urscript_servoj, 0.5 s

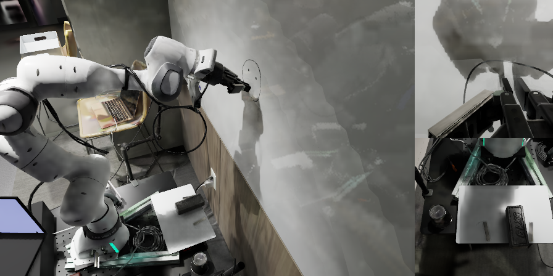R joints -22 -33 25 -137 -10 165 25, 580 48 606, 85 -17 -49, 19 98 -1, 13. Camera 153 -658 1107, 28 69 -67, 93 -38 0
servoj([-0.3876, -0.5828, 0.4422, -2.3839, -0.1661, 2.8747, 0.4414])
rq_move(218)

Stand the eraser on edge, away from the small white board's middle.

servoj([-0.1755, -0.7611, 0.2870, -2.4730, -0.0913, 2.5964, 0.3299])
rq_move(16)
